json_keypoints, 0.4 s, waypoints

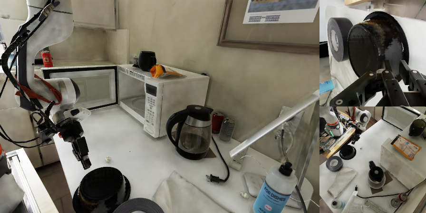R 240 -10 54, -2 -79 -61, 2 61 -80, 20. Camera 69 -478 483, 70 60 -39, 67 -74 7
{"arm": {"points": [242.9, 85.7, 126.3, 239.6, -22.0, 69.6, 240.3, 2.5, 37.5]}}

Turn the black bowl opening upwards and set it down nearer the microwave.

{"arm": {"points": [245.4, 70.7, 100.0, 243.6, -35.5, 40.8, 244.0, -10.9, 9.9]}}
